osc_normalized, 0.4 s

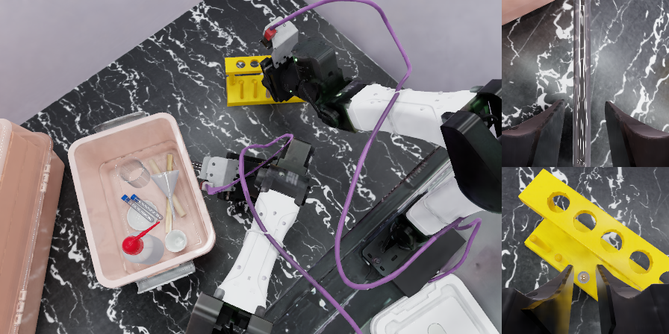R 446 -309 92, 87 -1 -50, 0 -100 1, 23. L 340 -113 33, 75 27 -60, 55 -76 34, 42. Camera 152 6 776, 23 -20 -95, -66 -76 1

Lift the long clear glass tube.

[0.000, 0.000, 0.000, 0.000, 0.000, 0.000, 0.50, 0.003, -0.001, 0.000, 0.000, 0.000, 0.000, 0.06]
